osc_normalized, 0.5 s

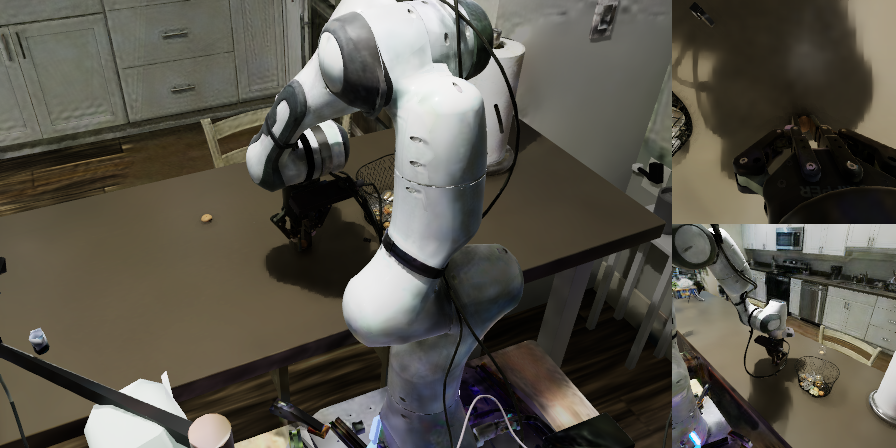R 469 24 16, -2 0 -100, -17 99 0, 20. Camera -538 371 877, 73 -31 -61, -39 -92 0

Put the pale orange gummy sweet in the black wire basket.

[0.047, -0.383, 0.490, 0.000, 0.000, 0.000, 1.00]
